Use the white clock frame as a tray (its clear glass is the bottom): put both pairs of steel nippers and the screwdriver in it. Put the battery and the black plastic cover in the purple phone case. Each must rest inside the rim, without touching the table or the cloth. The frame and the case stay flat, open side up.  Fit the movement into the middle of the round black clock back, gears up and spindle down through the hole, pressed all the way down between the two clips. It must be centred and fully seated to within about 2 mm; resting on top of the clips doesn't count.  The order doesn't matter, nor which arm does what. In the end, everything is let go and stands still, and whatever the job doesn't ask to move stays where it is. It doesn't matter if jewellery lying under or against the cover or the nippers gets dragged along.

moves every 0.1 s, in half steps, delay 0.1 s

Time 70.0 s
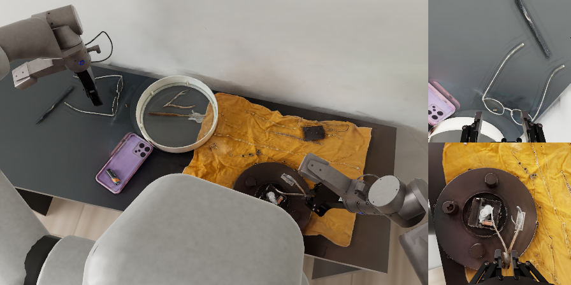C569 R555738310457587523549501587013e612674220 L426732376500600500466500594058e395626317

R439494547502490502490
R439494545502490502490
R441494545502488500490
R441496543502488500490
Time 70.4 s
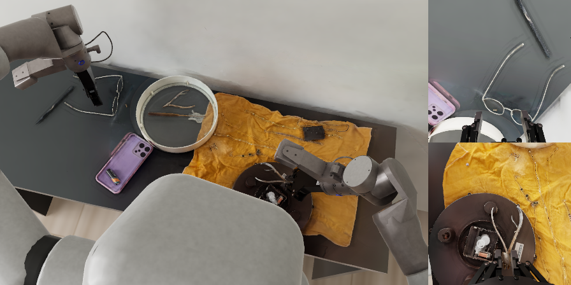C569 R545738317455587521543500590013e608681230 L426732376500600500466500594058e395626317

R441496545502490500490
R441496543500490502490
R439496543502490502490e480504571
R441496543502490500490e480498573
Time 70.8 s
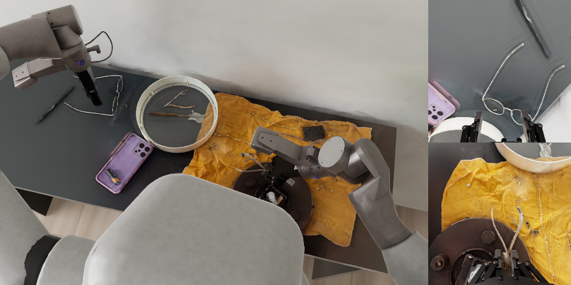C569 R531738326452586518536501593013e602686245 L426732376500600500466500594058e395626317

R444496542502490498490
R443496545502490500490
R441496543500490500490
R440498541500490500490
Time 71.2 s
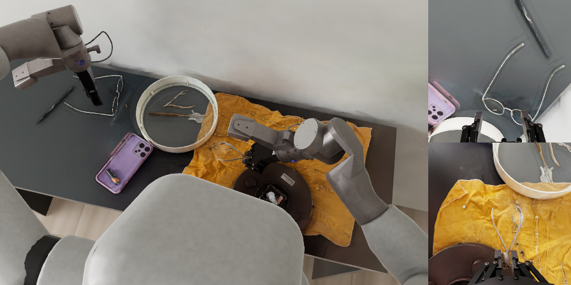C569 R521738333452586515530500595013e597686256 L426732376500600500466500594058e395626317

R441496543502490500490e467486567
R442498541502490500490e467480567
R445496544502490498490
R443496545502490498490
